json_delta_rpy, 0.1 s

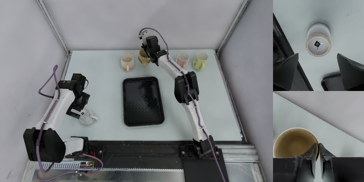R 631 -56 139, 87 16 -47, 35 -87 35, 7. L 194 327 138, 9 36 -93, 97 -26 -1, 85. Camera -178 4 947, 52 3 -86, 2 -100 -2

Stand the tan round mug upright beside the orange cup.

{"right": {"position": {"x": -0.5, "y": -0.1, "z": 0.8}, "grip": 0.00}, "left": {"grip": 1.00}}
